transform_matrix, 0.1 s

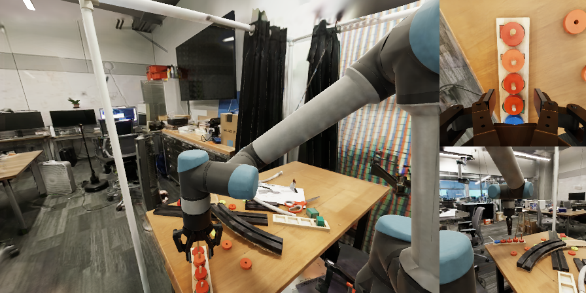R 384 319 87, 0 0 -100, -51 -86 0, 48. Camera 29 543 512, 73 -64 -25, -67 -75 -3
matrix: 0.860 -0.510 -0.003 0.384 -0.510 -0.860 -0.004 0.319 -0.001 0.005 -1.000 0.087; gripper: 0.048

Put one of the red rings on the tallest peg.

matrix: 0.861 -0.509 -0.004 0.384 -0.509 -0.861 -0.004 0.320 -0.001 0.005 -1.000 0.052
